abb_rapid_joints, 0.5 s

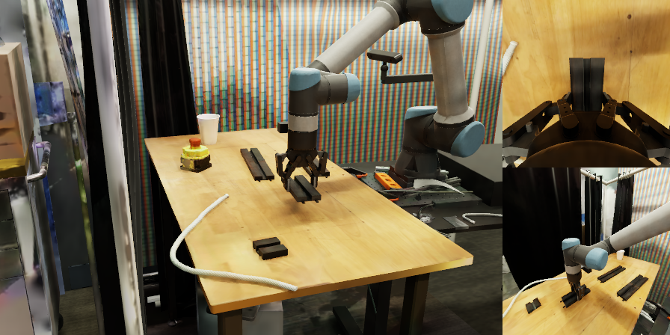R joints -163 -70 104 -124 -90 105, 504 298 69, 0 0 -100, -100 -4 0, 60. Camera 836 1434 530, -16 -93 -33, -98 17 0
MoveAbsJ [-162.7,-70.3,104.0,-123.9,-90.0,105.1], vmax, fine, tool0;
g_MoveTo 59.9;

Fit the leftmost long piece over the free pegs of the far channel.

MoveAbsJ [-177.8,-68.7,107.4,-128.6,-89.9,92.3], vmax, fine, tool0;
g_MoveTo 19.9;
